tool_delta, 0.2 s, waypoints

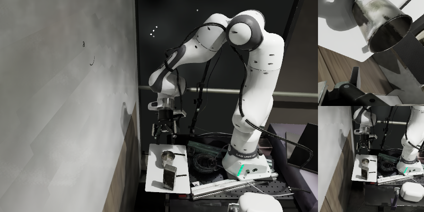R 30 725 752, -2 64 -77, 78 -47 -41, 86. Camera 893, 0 56 83, 100 0 0

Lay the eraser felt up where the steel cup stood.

R485530497501494557501
